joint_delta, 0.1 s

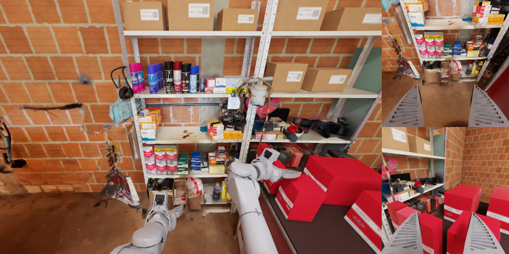R joints -63 18 1 -92 -4 -16 -62, 461 -422 192, 47 -84 -27, -88 -48 0, 119. L joints 100 -4 15 -132 4 52 12, 343 130 58, 78 0 -62, -1 -100 -1, 119. Base. Camera -110 26 685, 89 0 -45, 0 -100 0

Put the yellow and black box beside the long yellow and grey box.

R501499500499499500500499 L501501501499500499501501 B501501500
